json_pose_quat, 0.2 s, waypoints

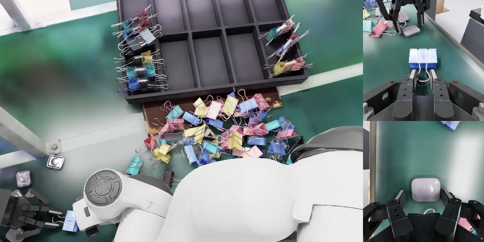R 293 225 18, -2 8 -100, 99 13 -1, 60. L 331 405 23, -33 -75 -58, -91 41 -2, 22. Camera 158 89 936, 36 -10 -93, -27 -96 0
{"right": {"position": [0.293, 0.225, 0.018], "rotation": [0.035, -0.658, -0.751, -0.025], "gripper": 0.060}, "left": {"position": [0.331, 0.405, 0.023], "rotation": [0.380, 0.479, -0.749, 0.254], "gripper": 0.022}}

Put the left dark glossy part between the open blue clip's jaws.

{"right": {"position": [0.294, 0.226, 0.019], "rotation": [0.034, -0.661, -0.749, -0.031]}, "left": {"position": [0.332, 0.408, -0.006], "rotation": [0.363, 0.484, -0.759, 0.239], "gripper": 0.000}}
